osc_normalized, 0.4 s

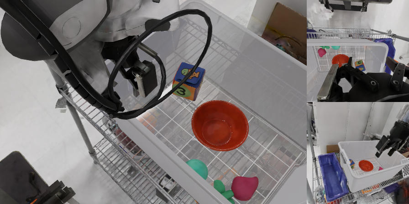R 555 98 380, 6 10 -99, -8 99 10, 88. Camera 381 -173 829, 35 37 -86, 73 -69 0

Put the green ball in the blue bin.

[0.227, -0.111, -0.131, -0.043, -0.022, -0.044, -1.00]
